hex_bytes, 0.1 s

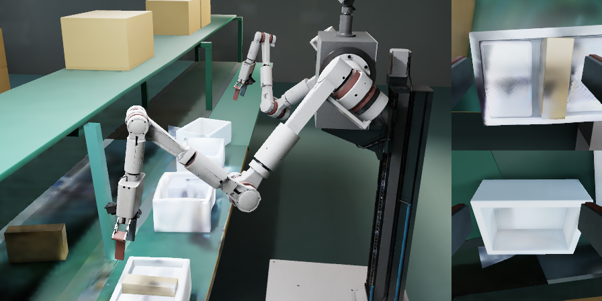R 62 594 2385, -28 95 14, -41 1 -91, 78. L -244 635 1040, -16 99 0, 10 1 99, 78. Base. Camera 872, 0 34 94, 100 0 0

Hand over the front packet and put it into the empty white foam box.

80080080080080080001072477E9AB7E47397D3000800800800
